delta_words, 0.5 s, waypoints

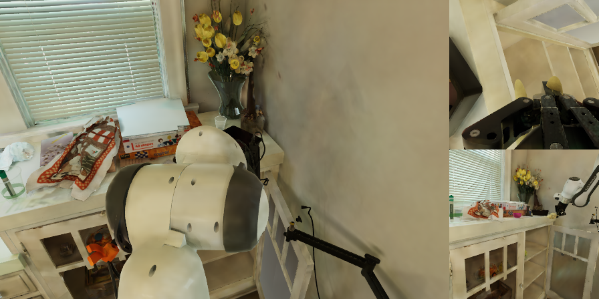R 54 705 795, 26 79 56, -2 58 -81, 4. Camera 718, 0 58 82, 100 0 0

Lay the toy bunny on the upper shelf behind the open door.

R left 10 down 203 away 6 tipaway 2 tipleft 1 close 4
